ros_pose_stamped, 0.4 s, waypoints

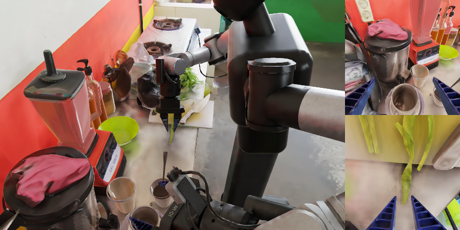R 283 -113 28, -4 28 -96, -99 -12 0, 27. L 246 409 303, 88 -39 -28, -41 -91 -1, 103. Camera 138 718 823, 12 -75 -64, -99 -16 -1
right_pose: {position: {x: 0.2826, y: -0.1126, z: 0.0282}, orientation: {x: -0.741, y: 0.656, z: 0.109, w: 0.095}}
right_gripper: {position: 0.0270}
left_pose: {position: {x: 0.2460, y: 0.4090, z: 0.3032}, orientation: {x: 0.781, y: -0.169, z: 0.589, w: 0.122}}
left_gripper: {position: 0.1034}

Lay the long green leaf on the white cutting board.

right_pose: {position: {x: 0.2823, y: -0.1115, z: 0.0107}, orientation: {x: -0.742, y: 0.655, z: 0.109, w: 0.096}}
right_gripper: {position: 0.0262}
